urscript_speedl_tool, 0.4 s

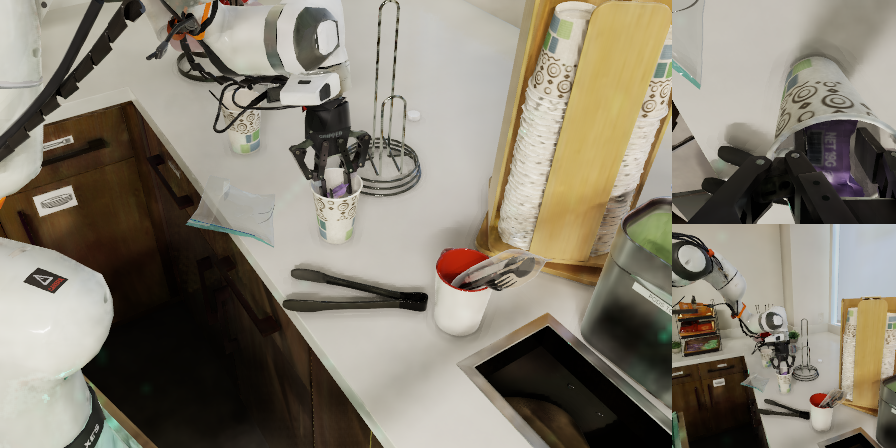R -3 672 853, 10 96 -26, 94 -1 34, 41. Camera 768, 0 66 75, 100 0 0

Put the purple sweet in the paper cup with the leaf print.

speedl(in_tool([0.000, 0.001, 0.000, 0.00, 0.00, 0.00]), a=5)
rq_move(252)
